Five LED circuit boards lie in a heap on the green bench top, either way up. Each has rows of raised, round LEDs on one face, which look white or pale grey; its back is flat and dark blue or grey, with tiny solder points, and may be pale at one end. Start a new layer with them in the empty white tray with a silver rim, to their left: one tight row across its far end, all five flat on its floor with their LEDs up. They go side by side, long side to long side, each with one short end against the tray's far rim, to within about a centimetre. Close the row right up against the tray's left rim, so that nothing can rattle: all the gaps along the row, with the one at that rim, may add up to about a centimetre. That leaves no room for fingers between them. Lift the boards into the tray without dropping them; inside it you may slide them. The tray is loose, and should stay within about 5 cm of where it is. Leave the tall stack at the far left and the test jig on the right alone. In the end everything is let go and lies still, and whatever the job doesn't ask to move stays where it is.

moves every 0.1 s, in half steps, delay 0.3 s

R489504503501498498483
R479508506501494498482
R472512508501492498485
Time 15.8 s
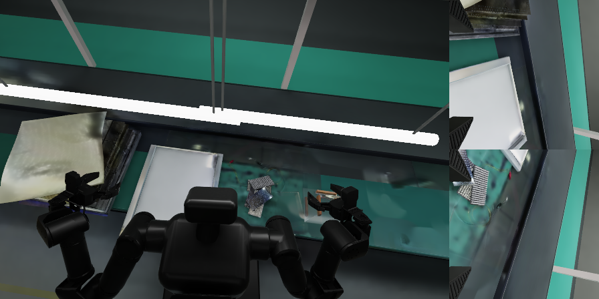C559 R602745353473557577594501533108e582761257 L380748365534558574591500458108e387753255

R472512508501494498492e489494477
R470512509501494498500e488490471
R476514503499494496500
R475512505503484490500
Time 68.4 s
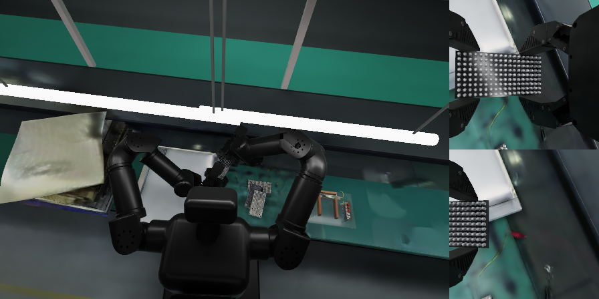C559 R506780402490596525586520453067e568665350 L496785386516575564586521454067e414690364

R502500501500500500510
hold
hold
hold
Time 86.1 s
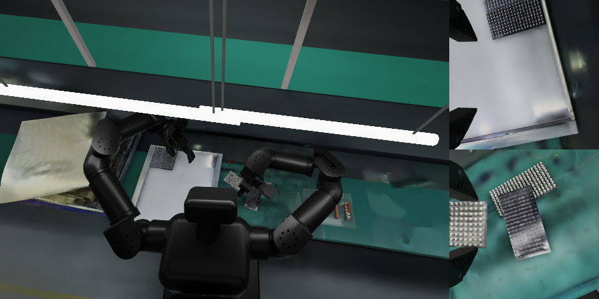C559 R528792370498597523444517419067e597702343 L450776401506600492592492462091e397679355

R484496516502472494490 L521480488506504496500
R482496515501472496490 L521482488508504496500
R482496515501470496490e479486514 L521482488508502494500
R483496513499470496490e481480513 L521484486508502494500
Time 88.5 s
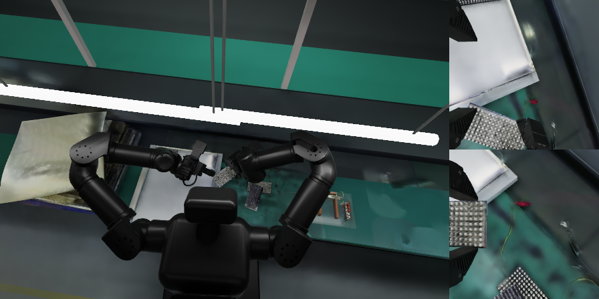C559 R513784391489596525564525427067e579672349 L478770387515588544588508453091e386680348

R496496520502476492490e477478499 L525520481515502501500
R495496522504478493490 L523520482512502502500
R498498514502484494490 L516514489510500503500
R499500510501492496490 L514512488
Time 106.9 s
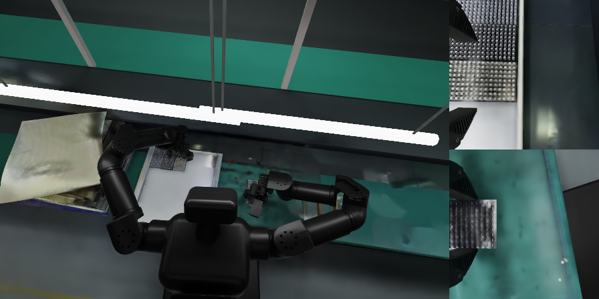C559 R542804358501599512405497532067e616705318 L440807420481597515597521489091e403692361

R498494499 L503496497
R498494499 L501496498
R497496497 L501496498
R497496497 L501494498
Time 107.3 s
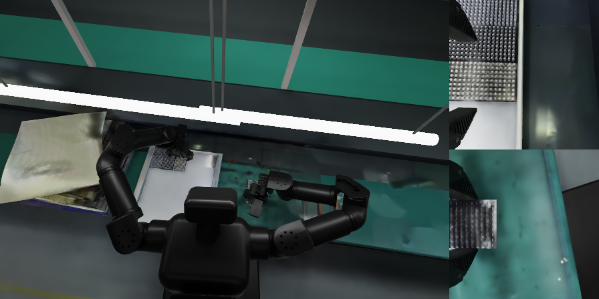C559 R542804358501599512405497532067e616704317 L440805420481597515597520489091e402692361

R499494497 L501492498
R498494499 L501492498
R498496499 L501494498
R498496499 L501496498
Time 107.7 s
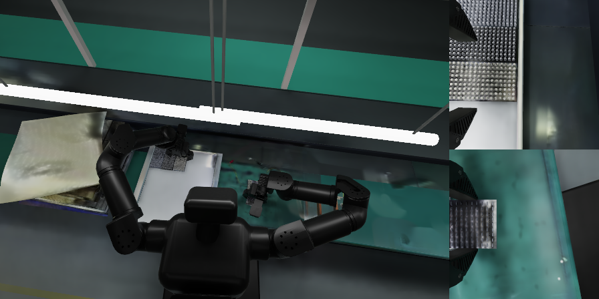C559 R542803358501599512405497532068e616704317 L440805420481597515597521489091e402692361

R499496497
R499498497
hold
hold
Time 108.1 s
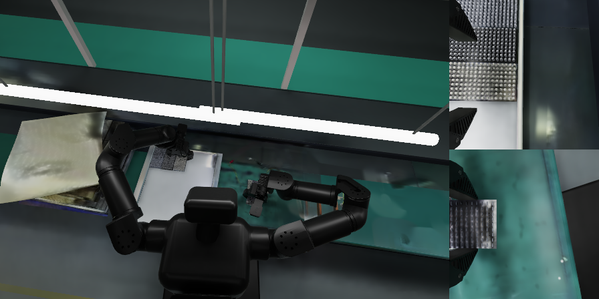C559 R542803358501599512405497532068e616704317 L440804420481597515597521489091e402692361

hold
R490492505500502500490 L506494494
R483486513501504503490 L514488490
R477482518503504505490 L518486489501500498500
R479484518501506504490 L518486489
R477484518501504503490 L516488489501500496500
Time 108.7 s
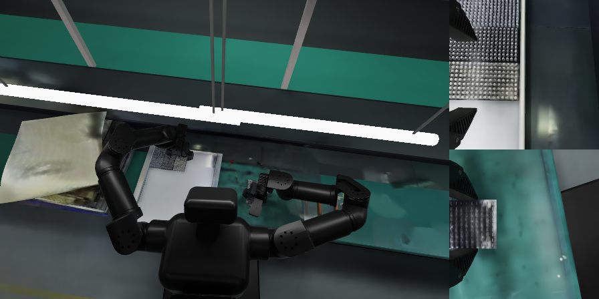C559 R541802358501599512406497533067e616704318 L441803419481597514597520489091e401691361

R479484518503514509490 L518488489502502492500
R482484517503524518490 L516488489502502488500
R483484513499528521490 L520486490501502484500
R484486511499530523490 L520486492502502480500
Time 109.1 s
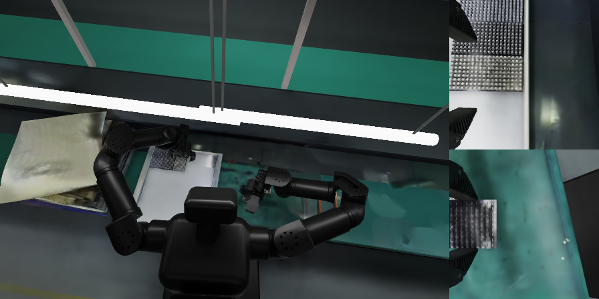C559 R537799362498599513407493537067e615703320 L444801416483598515598518488091e400690360

R484488511499530523490 L518486491503504478500e455514477
R486490510497530522490 L518488489501504477500e453518476
R486488512497530522490 L522490484500504475500
R486488512497530522490 L522490484501504477500
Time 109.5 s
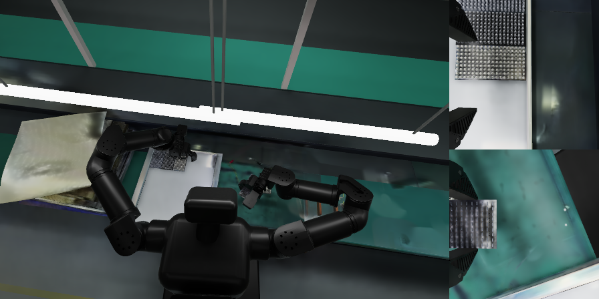C559 R533795365485598515419480555067e617704316 L448798414495599516599507487091e394689356

R486488512494530523490 L518490485501504477500
R486488512493528523490 L519488487502504475500
R487488513493528523490 L517488487501504477500
R489488515493528523490e506510481 L520488485499504477500
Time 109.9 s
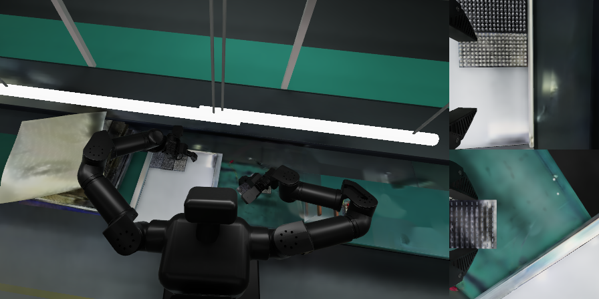C559 R529793367473595517437469571067e618704311 L452795412512598517598490484091e385692351

R489490515491528522490 L520488485499504477500
R489490513491528522490 L514490488501504477500
R489490513488528523490 L518490485501504477500
R489490513488528523490 L518490485501504477500
